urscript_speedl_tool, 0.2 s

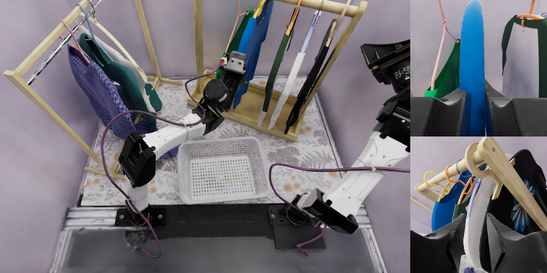R 406 379 477, -1 -8 100, 76 65 6, 29. L 114 513 611, 37 -37 85, 92 1 -40, 14. Camera 943, -2 86 52, 100 2 0

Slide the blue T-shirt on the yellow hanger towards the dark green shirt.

speedl(in_tool([0.000, 0.000, 0.000, 0.00, 0.00, 0.00]), a=5) # right
rq_move(173) # right
speedl(in_tool([0.026, 0.089, -0.004, 0.02, 0.05, -0.01]), a=5) # left
rq_move(255) # left
